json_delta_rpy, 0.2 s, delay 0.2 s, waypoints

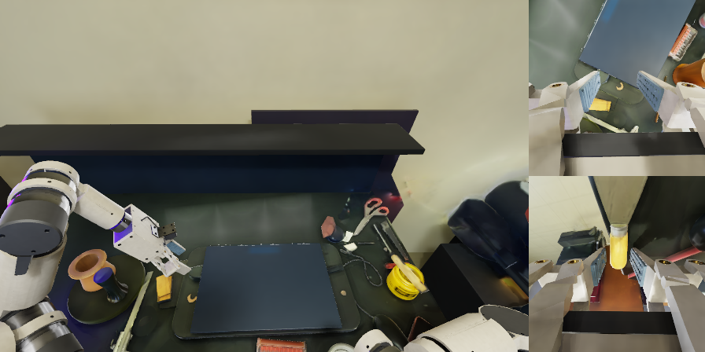R 234 -350 24, -12 -60 -79, 98 -19 0, 33. L 479 188 182, 16 -35 -92, -89 -45 1, 50. Base. Camera 167 -1 676, 79 -2 -61, -2 -100 0

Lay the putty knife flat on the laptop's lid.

{"right": {"position": {"x": 0.0, "y": -0.1, "z": -0.7}, "rotation": {"roll": 0.1, "pitch": -0.3, "yaw": 0.0}, "grip": 0.00}, "left": {"position": {"x": -0.9, "y": 0.8, "z": -0.4}, "rotation": {"roll": -0.1, "pitch": 0.2, "yaw": 0.4}}, "base": {"forward": 0.0, "left": 0.1, "turn_left": 0.0}}
